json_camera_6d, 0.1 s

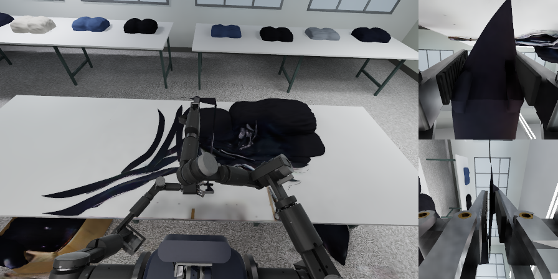R -48 -148 737, 4 -74 67, 2 -67 -74, 8. L 18 323 1243, 97 10 23, -9 -73 68, 48. Camera 1211, 3 -67 -74
{"right": {"position": [-0.048, -0.148, 0.737], "rotation": [-0.999, -0.045, 0.012, 0.022, -0.674, -0.739], "gripper": 0.008}, "left": {"position": [0.018, 0.323, 1.243], "rotation": [-0.229, 0.679, 0.697, -0.086, -0.728, 0.680], "gripper": 0.048}}

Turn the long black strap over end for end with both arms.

{"right": {"position": [-0.035, -0.151, 0.736], "rotation": [-0.999, -0.041, 0.014, 0.017, -0.673, -0.740], "gripper": 0.002}, "left": {"position": [0.004, 0.321, 1.240], "rotation": [-0.261, 0.671, 0.694, -0.086, -0.732, 0.676], "gripper": 0.043}}
